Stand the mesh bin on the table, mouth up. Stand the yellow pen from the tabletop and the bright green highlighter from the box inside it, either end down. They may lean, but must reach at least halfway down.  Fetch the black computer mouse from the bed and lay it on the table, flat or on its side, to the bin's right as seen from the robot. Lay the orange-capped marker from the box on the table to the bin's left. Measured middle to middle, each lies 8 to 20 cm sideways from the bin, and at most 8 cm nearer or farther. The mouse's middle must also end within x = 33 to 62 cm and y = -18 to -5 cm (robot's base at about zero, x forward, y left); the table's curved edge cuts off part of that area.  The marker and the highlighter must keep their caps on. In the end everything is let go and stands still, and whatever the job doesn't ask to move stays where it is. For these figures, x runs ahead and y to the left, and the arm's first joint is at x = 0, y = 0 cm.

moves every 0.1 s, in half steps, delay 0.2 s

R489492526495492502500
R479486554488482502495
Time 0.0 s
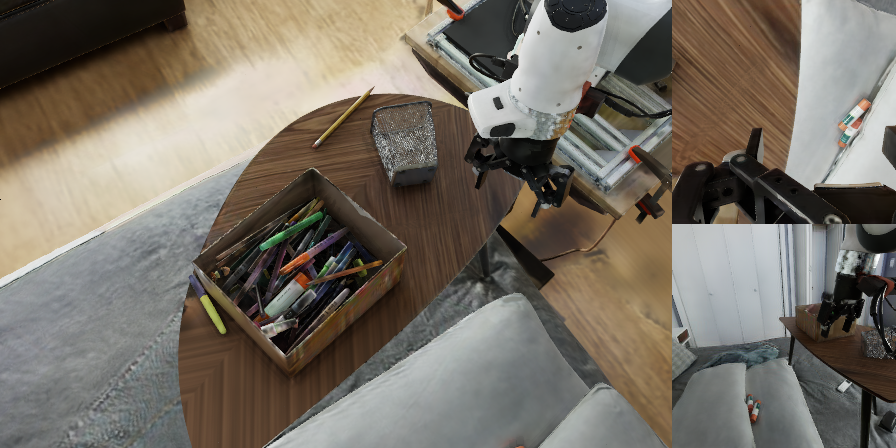C563 R568744383497598483583493444088e622646498

R477484564486480503495
R471476581481476503491
R473472587479472504495
R474470591476468505495
R485476570479476504500
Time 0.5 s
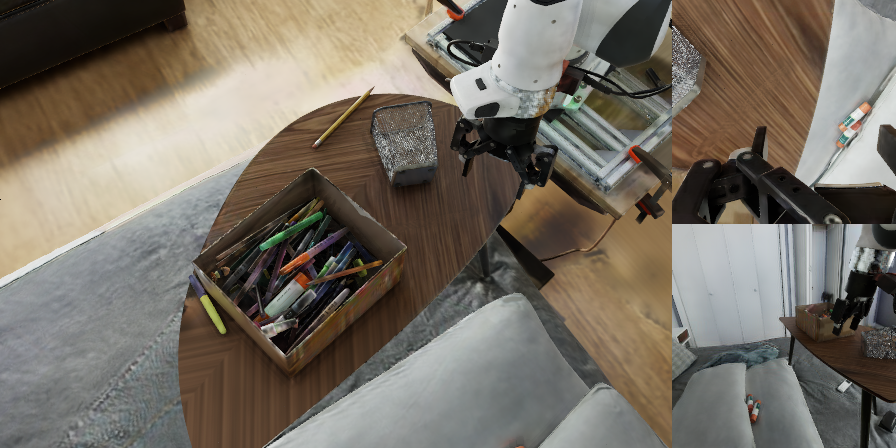C563 R560741394498597477589491455077e624648506

R483476569479474504494
R481476568477472503494
R470474574474468504495
R481480559480476502500
R476478559480474502494
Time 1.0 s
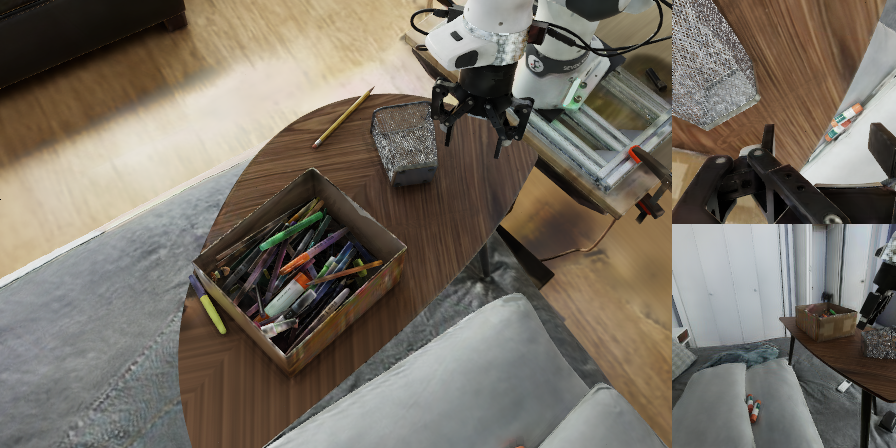C563 R554738405500595468594490468071e627651517

R474478561481472503494
R464474567479468504495
R474480554484474502500
R467486556481472503495
R461492555481468505495
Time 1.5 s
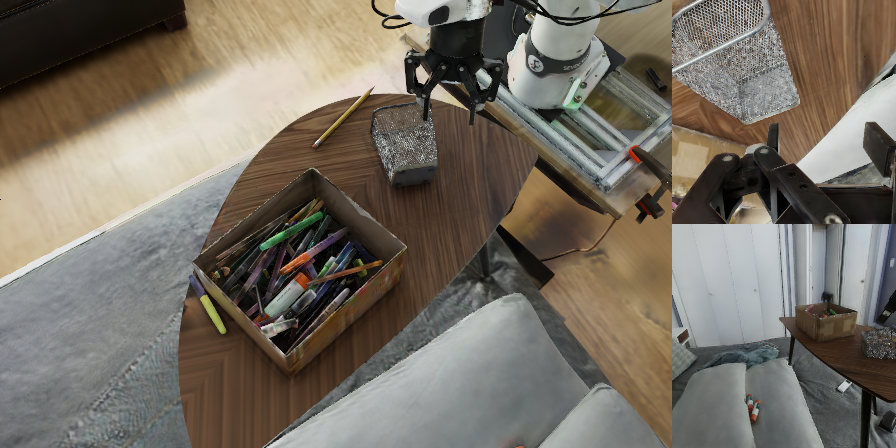C563 R545734416503591458598488483065e627655525

R454496556481466505500
R443506556481464505494
R437512554478462506494
R438514547480464506495
R433528543482464505495
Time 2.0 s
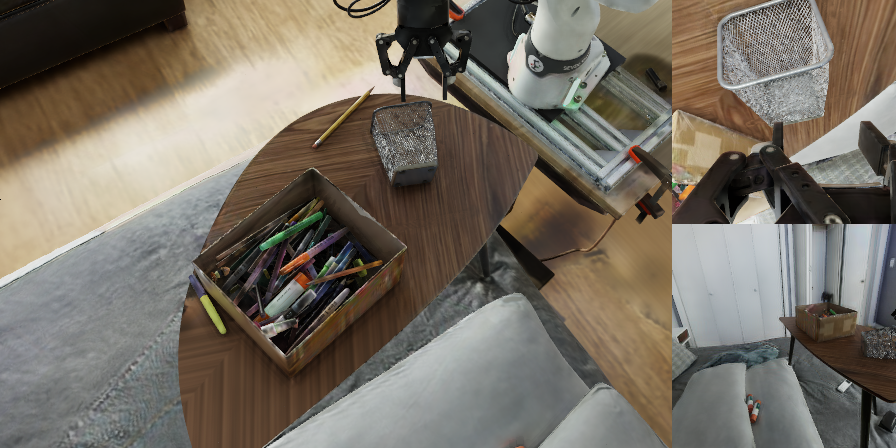C563 R536735425509585448599490501054e623657530

R431536538484464506495
R434538532485466504500
R447530523489474504500
R453524517490478502495
R460518511492480503495
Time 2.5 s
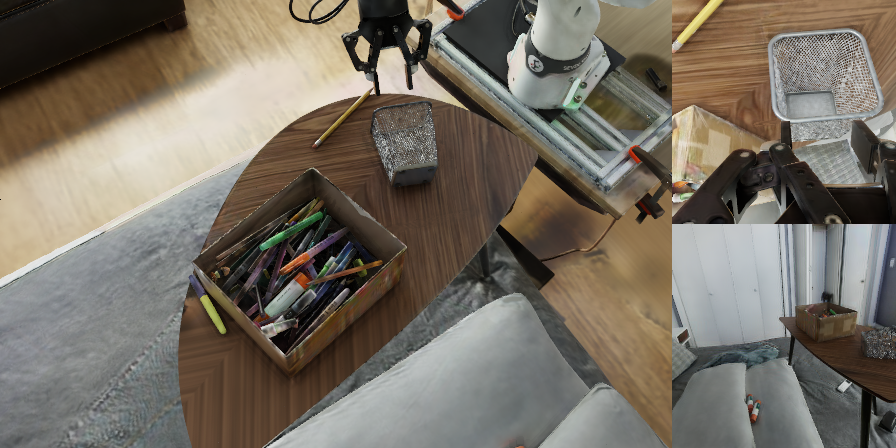C563 R525742433517579441598494520049e613657533

R466516509490482502500
R469514506490484502500
R473510506491486500500
R478506506493488501500
R479504504493490501500
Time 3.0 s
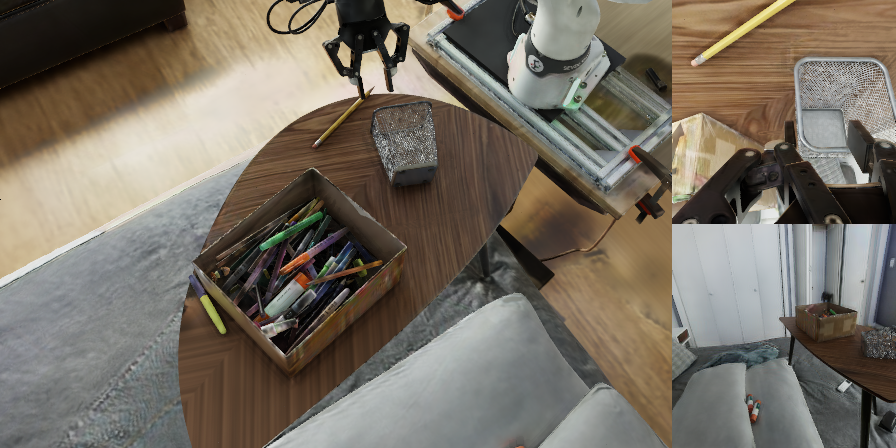C563 R520747435521577440596496529044e605656531

R479504504493490501500
R481504505491490500500
R483502504494492499500
R488498503494494499500
R491492500496494500500
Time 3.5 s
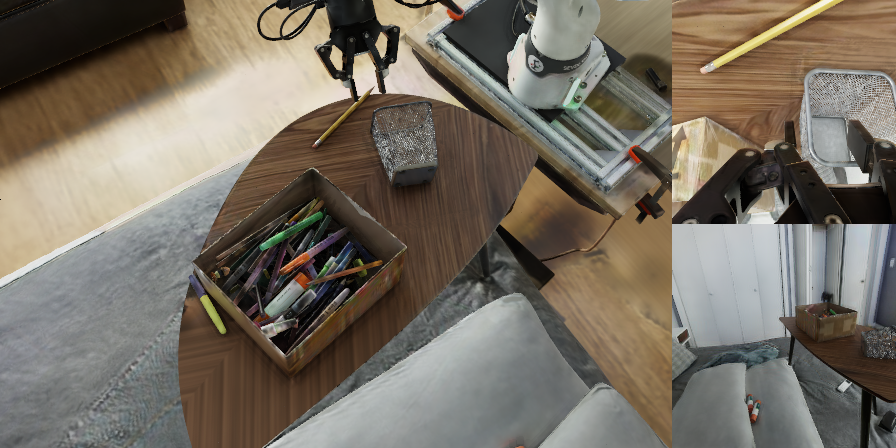C563 R517750436523576439595497532044e601656530

R492490499496494500500
R494490499496496500500
R494492499
R494494499
R496496500
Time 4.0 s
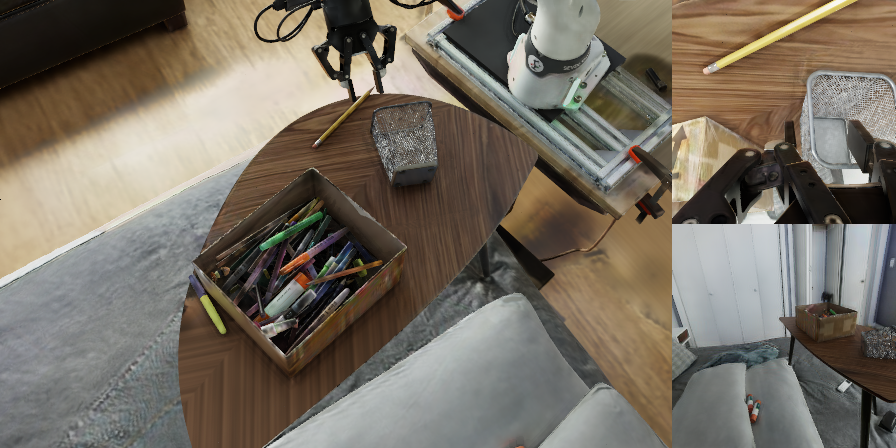C563 R517749436524575439594497534044e599656530

hold
hold
hold
hold
hold
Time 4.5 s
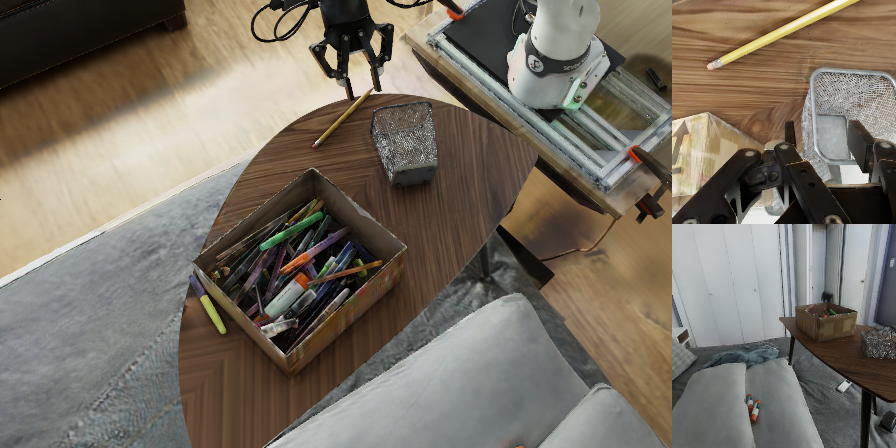C563 R516749436525575438594498535044e598656529

R508520482
R512534468500502500500
R511538464
R511546464
R510546467
R509544474
R508538477
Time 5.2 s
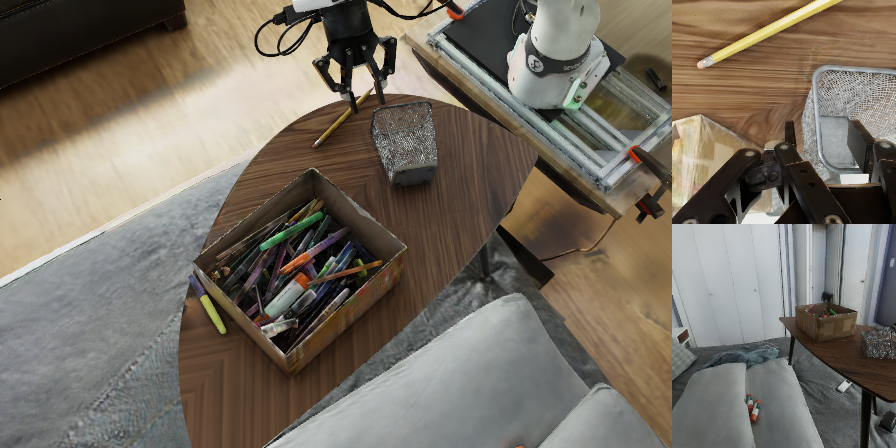C563 R518754430526574438594496535044e595655527

R505530483498504504500
R504526486498504504500
R504524486498504504500
R506524487
R506522487
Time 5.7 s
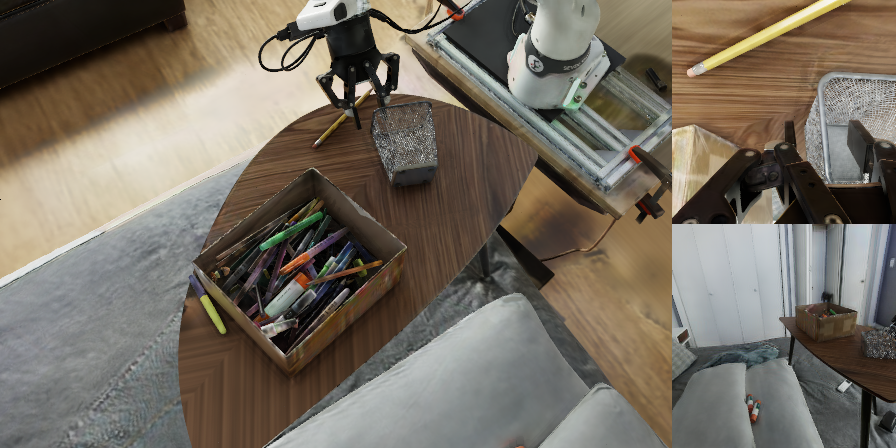C563 R519758427526574438594496535044e593654525

R505520489
R503518493
R502514494
R502512496498504504460
R501510498498504504460
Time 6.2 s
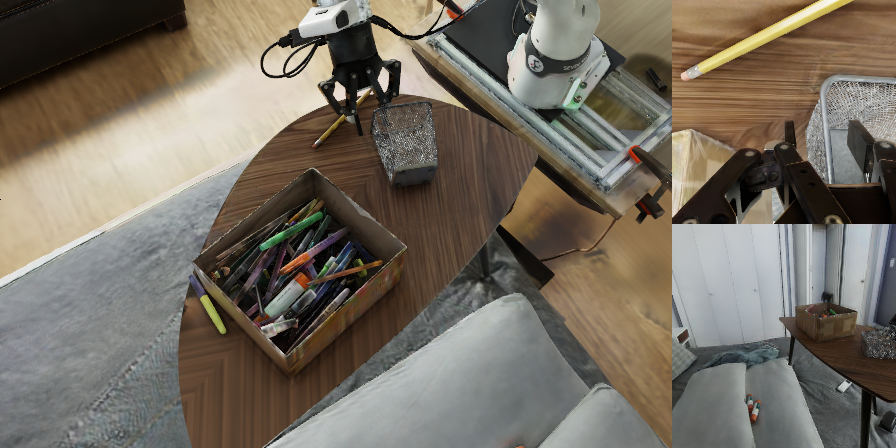C563 R520759426526574438594496535044e592654524

R501508498498504504460
R501508498498504504469
R503506499499502502479
R503504499499502502490
R503502499499500502495
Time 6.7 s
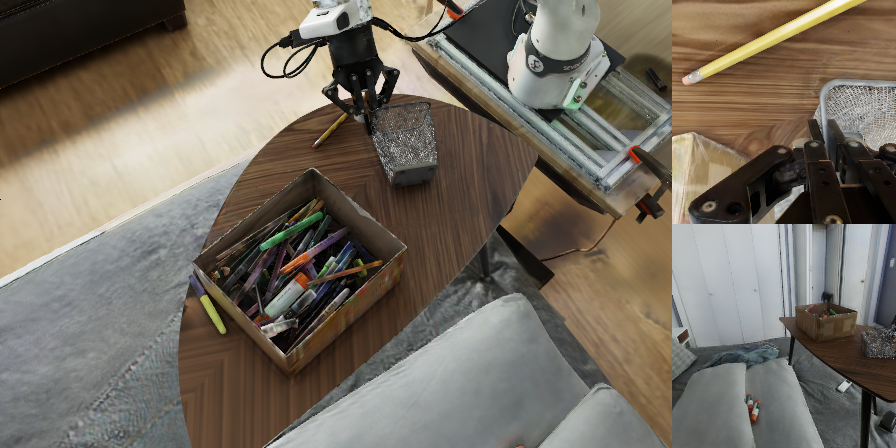C563 R520760426524575438594497534005e592654524

R503502499499500502495
R503502499499500502495
R504502500
R504502500
R504502500
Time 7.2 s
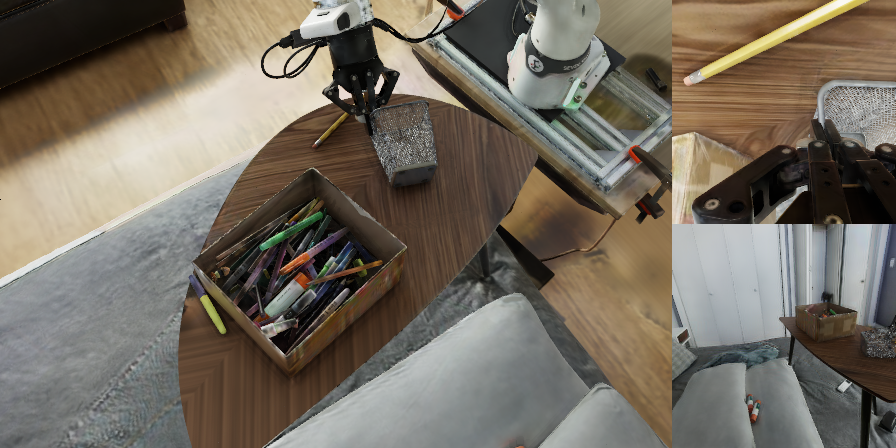C563 R519760425524575438594498533005e592655524

R504502500
R504502502
R504468502505502498495
R504436502511506496495
R503424503523514492495
R501422507534520487495
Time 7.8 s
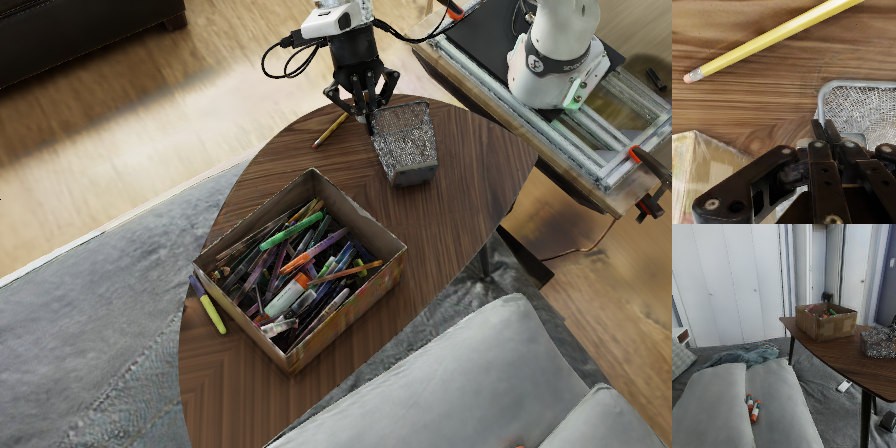C563 R520757425522576438595498532005e594654524

R500436511542524483495
R496450514548528479495
R493466512553528479495
R491474511554530480495
R489480506557530479495
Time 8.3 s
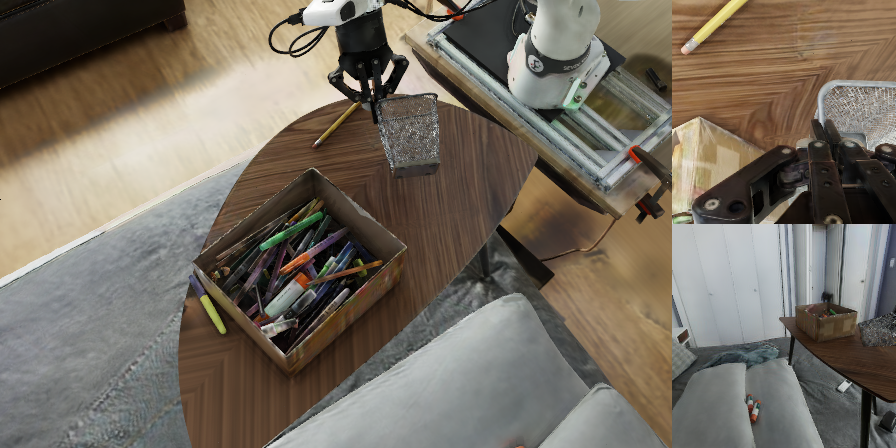C563 R521748424521585451597485517005e600651518

R488480503557530479495
R486480503559530480495
R484480502558532482495
R485480500560532482495
R485480500560532482495
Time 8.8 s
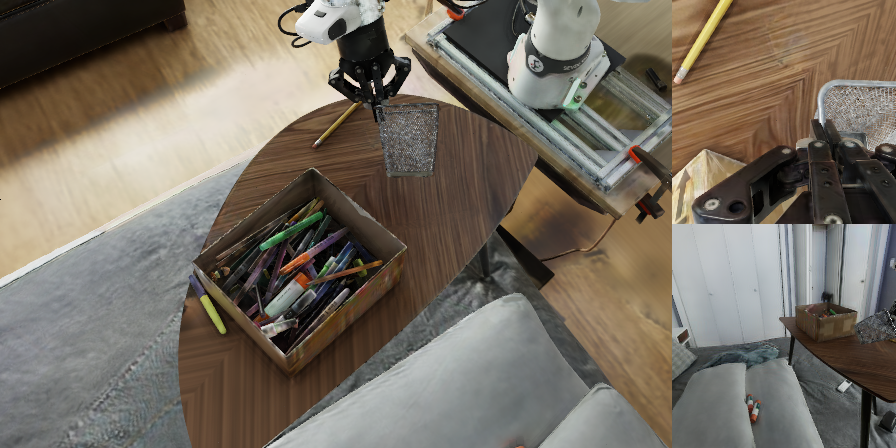C563 R522745422525592470596474498005e600647507

R486480498560532482495
R485478495560532482495
R483478493559532484495
R484478491561532485495
R485478489561530485495
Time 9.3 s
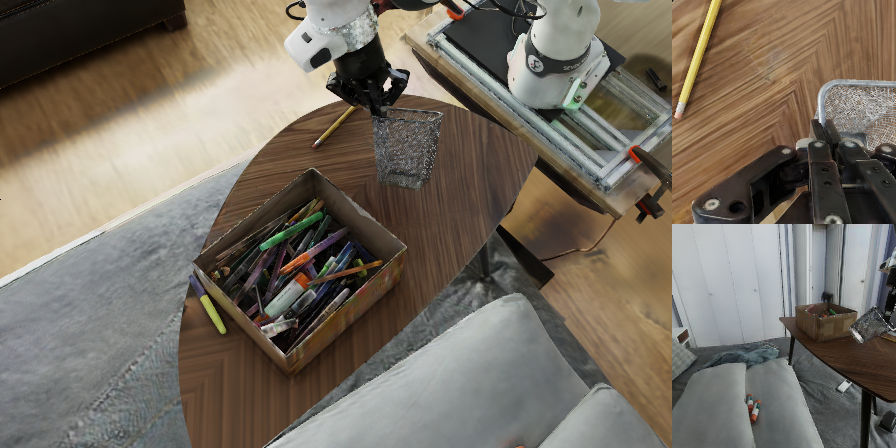C563 R522743421532594491591467474005e596646492

R487476485561530485495
R488478482559532484495
R489478476559532484495
R492482473557532483495
R490484472557532483495
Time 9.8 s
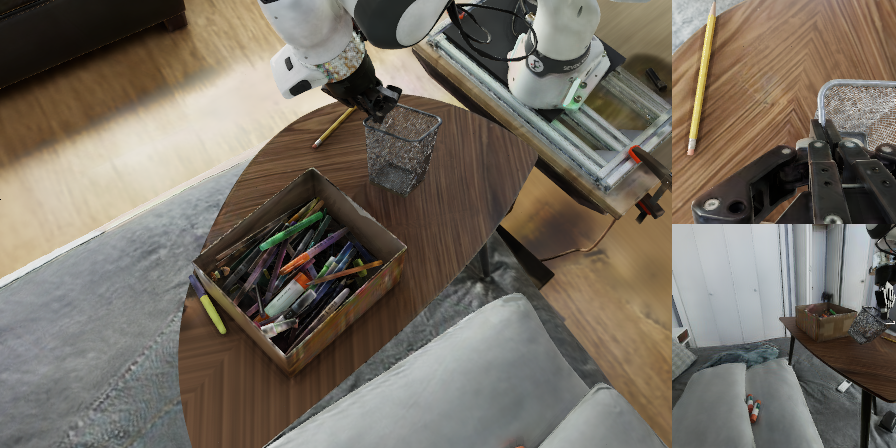C563 R522740419540591513582470451005e591649473

R490490472555532483495
R490496474555532485495
R491508476544526489495
R494516480534518491495
R498516484527514494495
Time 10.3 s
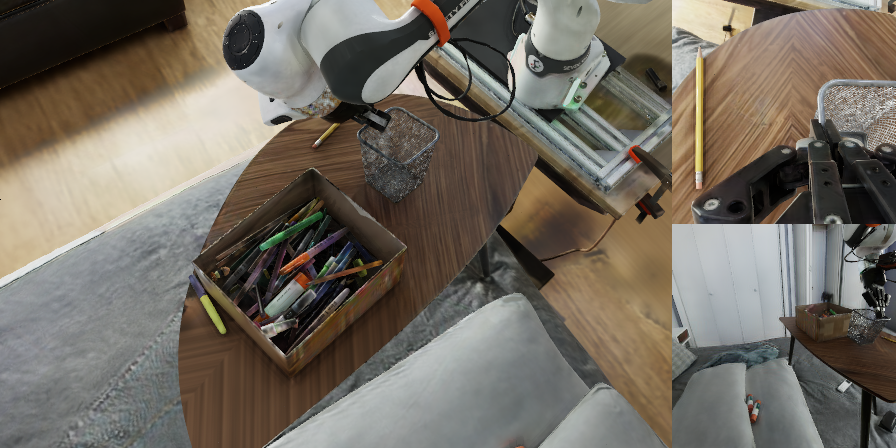C563 R521741416552581529570479432005e584657456

R501510487519512495495
R505504489515510496495
R507502490512508497495
R508500491512508497495
R508504491512508498495
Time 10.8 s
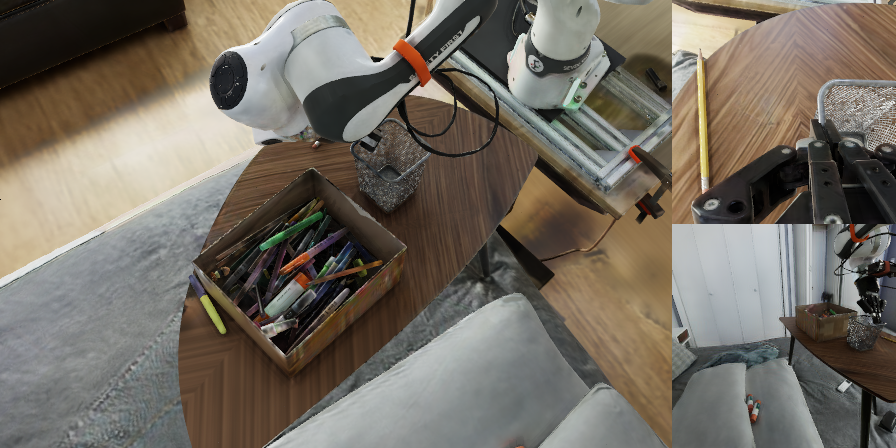C563 R520746416554578533568483429005e581662449

R508506491512508498528
R508508491512508498528
R508508491512508498527
R508506491510508498517
R507502490510508498507
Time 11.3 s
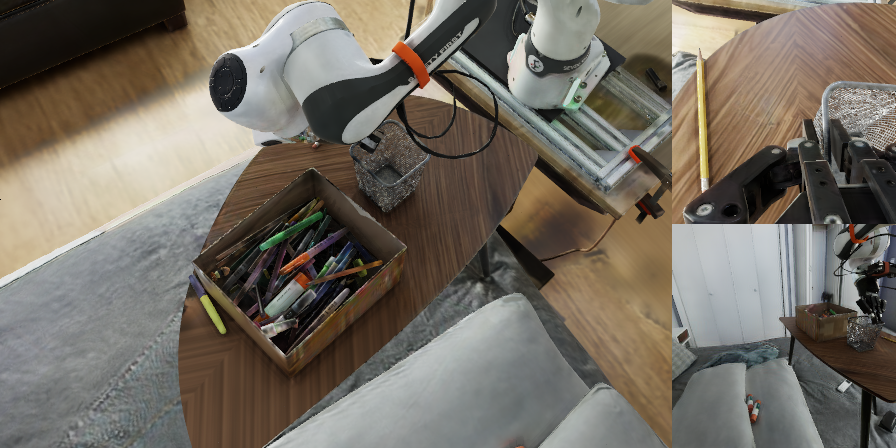C563 R520746416554577533568483429026e581662449

R507500490509508500500
R506496492509506500500
R504494495507504499500
R502494496
R498496499
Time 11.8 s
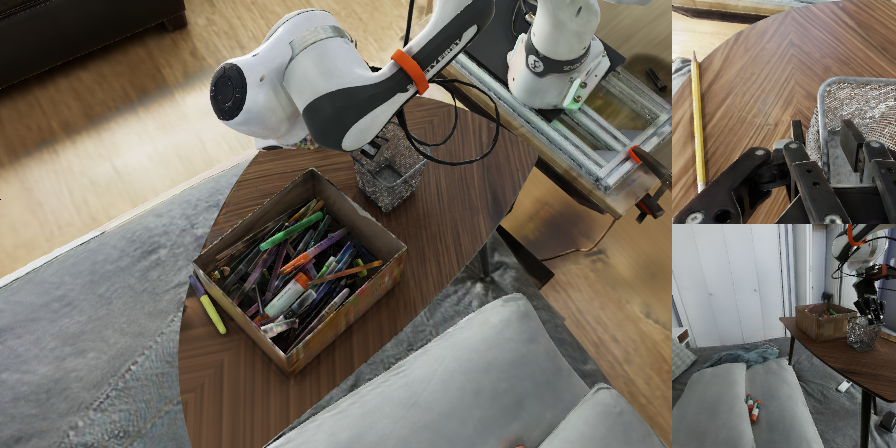C563 R521747414555576534566485426033e580663448

hold
hold
hold
hold
hold
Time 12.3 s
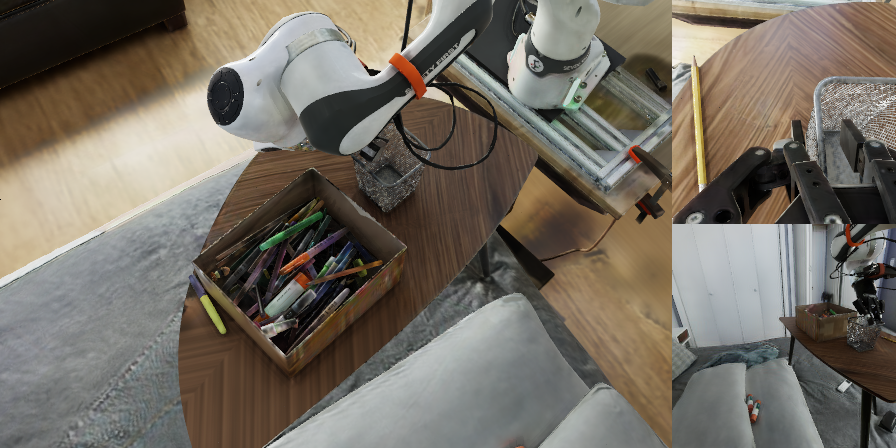C563 R520747414556576535565486426033e579664447

R483472488
R463444475
R450422465492498509500
R442412457485498520500
R447436442478498532500
R455458428475498537500
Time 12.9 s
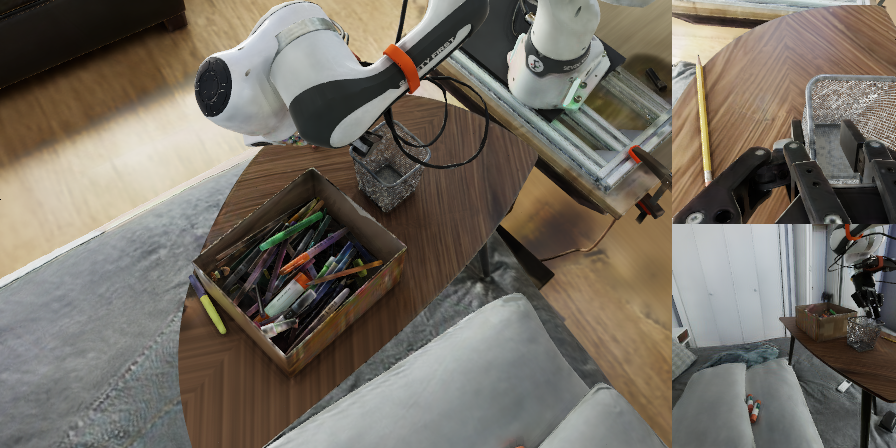C563 R515738410553578532566486426033e578665447

R460480417471500542500
R466494409467500545500
R470502408467500545500
R475508411466500542500
R491508446476500529500
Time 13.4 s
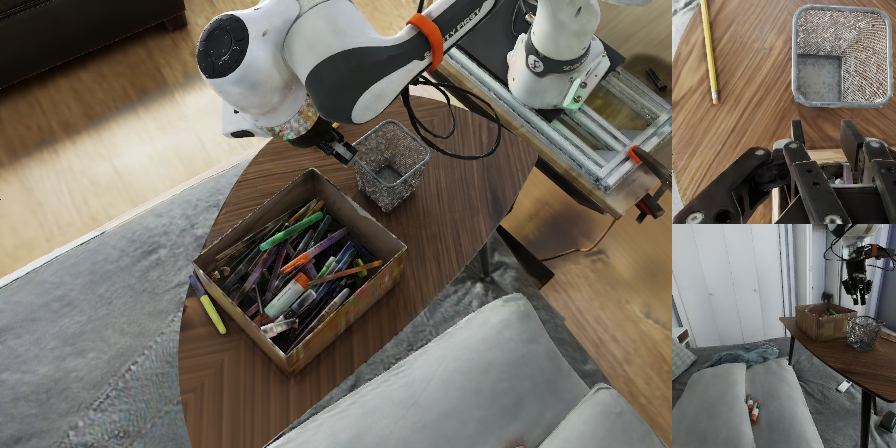C563 R504733392528595516570492429033e581662449

R489510450476500529495
R484510447477498534495
R489510460481498529500
R493510460482496527500
R494508463482496527500
